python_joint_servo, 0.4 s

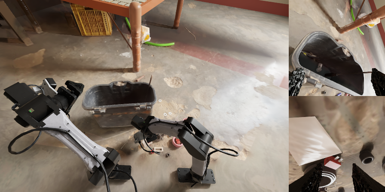R joints 56 108 67 -47 14 -59, 219 24 30, 22 -12 -97, 89 42 16, 43. L joints 58 74 106 -84 52 -10, 236 361 427, 87 -9 -49, 34 -62 71, 94. Camera -101 56 850, 62 2 -78, 4 -100 1
right.servo_j([0.982, 1.886, 1.175, -0.823, 0.252, -1.023])
right.gripper.move(0.043)
left.servo_j([1.018, 1.299, 1.859, -1.457, 0.912, -0.166])
left.gripper.move(0.094)

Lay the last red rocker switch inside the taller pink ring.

right.servo_j([0.984, 1.898, 1.136, -0.786, 0.251, -1.026])
